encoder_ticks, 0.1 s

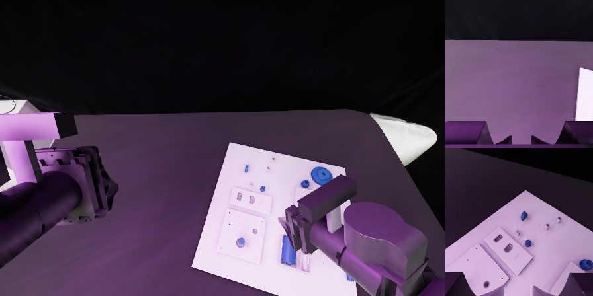R joints 26 68 37 -6 0 1, 296 -106 105, 72 35 -60, 43 -90 -1, 37. L joints -1 72 72 -42 -1 0, 335 248 232, 74 0 -67, 0 -100 0, 25. Camera 208 49 547, 54 -3 -84, -5 -100 0
2345,2818,2467,1978,2050,2057,37,2040,2863,2865,1570,2039,2044,25

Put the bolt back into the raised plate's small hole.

2423,2841,2487,1997,2057,2067,37,2040,2863,2865,1570,2039,2044,25
